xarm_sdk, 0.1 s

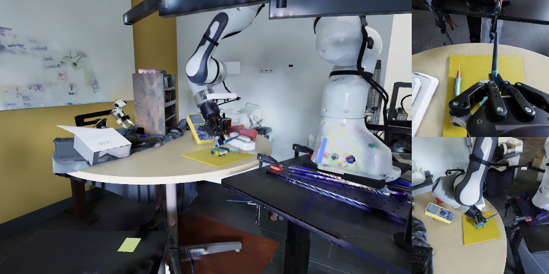R 416 91 66, -51 -4 -86, -9 100 1, 11. Camera -335 761 304, 77 -60 -21, -62 -79 -1
arm.set_servo_cartesian([416.4, 90.6, 66.4, 179.1, -30.5, -174.2])
arm.set_gripper_position(110)

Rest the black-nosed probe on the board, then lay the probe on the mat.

arm.set_servo_cartesian([428.5, 126.4, 75.9, 180.2, -17.8, -175.0])
arm.set_gripper_position(0)
